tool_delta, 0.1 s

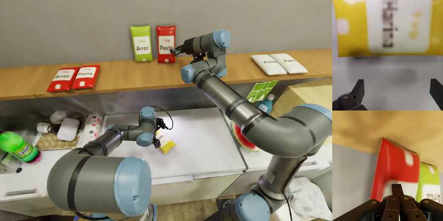R 35 418 818, -66 47 59, -67 0 -75, 0. L -95 888 501, 0 100 0, 68 0 -73, 87. Camera 973, 0 75 66, 100 0 0

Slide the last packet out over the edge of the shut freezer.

R498494506500500500499 L500500500500500500499
